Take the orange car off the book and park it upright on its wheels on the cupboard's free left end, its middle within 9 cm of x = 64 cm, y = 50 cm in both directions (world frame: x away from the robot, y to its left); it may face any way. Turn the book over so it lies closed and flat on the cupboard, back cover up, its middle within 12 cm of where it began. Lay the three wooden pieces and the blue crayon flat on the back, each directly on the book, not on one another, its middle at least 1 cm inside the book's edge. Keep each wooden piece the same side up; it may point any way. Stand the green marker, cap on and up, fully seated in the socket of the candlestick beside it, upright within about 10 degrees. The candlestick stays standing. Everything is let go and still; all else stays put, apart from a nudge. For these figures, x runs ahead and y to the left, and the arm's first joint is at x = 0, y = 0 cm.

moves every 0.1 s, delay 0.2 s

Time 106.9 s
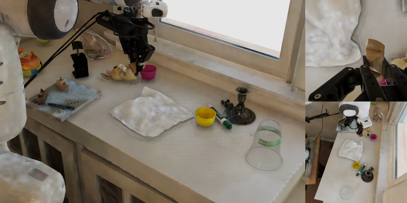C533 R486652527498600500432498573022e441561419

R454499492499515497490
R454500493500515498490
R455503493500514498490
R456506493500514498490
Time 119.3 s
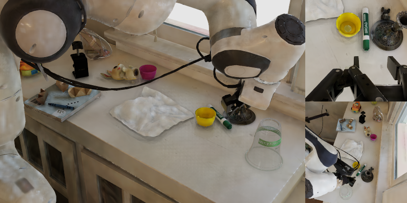C533 R556651472490585552591486540050e453560403

hold
R500505503499500501500
R500509505498500501500
R500519512496500503491
R500529517494500504491
R501537522493500504487
R504540524493500504494
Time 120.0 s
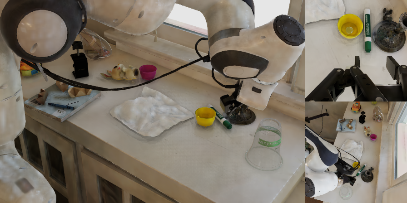C533 R554653473489585551591488540044e453560404

R506530520494500503500
R508526518495500502500
R508522517497501501500
R508517514
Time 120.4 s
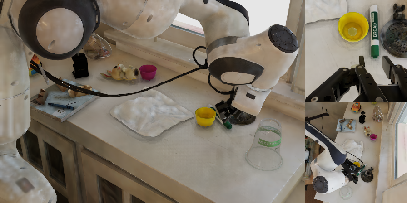C533 R552663478485587547591493541034e457562409

R506516513
R506515512
R505514512
R505514511
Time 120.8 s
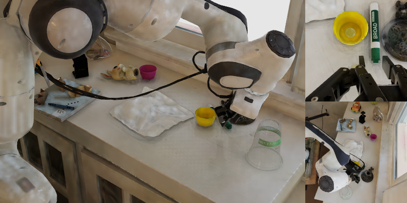C533 R552668481485588546591495541034e459564412

R505512510
R505512509
R504511509
R504512509
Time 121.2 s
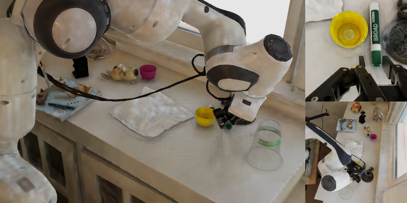C533 R552671483485588546592495540034e460565414

R504510509
R504508507
R505506506
R505505505
